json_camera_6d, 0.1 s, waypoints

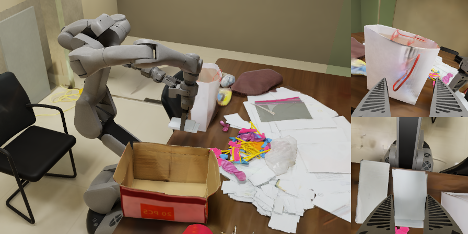R 43 33 1950, -10 81 58, 22 -55 81, 81. L 34 -164 2099, 88 47 -5, -20 28 -94, 119. Camera 1265, 0 -83 -56
{"right": {"position": [0.043, 0.033, 1.950], "rotation": [-0.971, -0.204, 0.123, 0.217, -0.548, 0.808], "gripper": 0.081}, "left": {"position": [0.034, -0.164, 2.099], "rotation": [0.433, -0.836, -0.336, -0.199, 0.275, -0.940], "gripper": 0.119}}

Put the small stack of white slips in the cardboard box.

{"right": {"position": [0.038, 0.033, 1.932], "rotation": [-0.963, -0.222, 0.150, 0.249, -0.539, 0.804], "gripper": 0.056}, "left": {"position": [0.034, -0.164, 2.099], "rotation": [0.433, -0.836, -0.336, -0.199, 0.275, -0.940], "gripper": 0.119}}
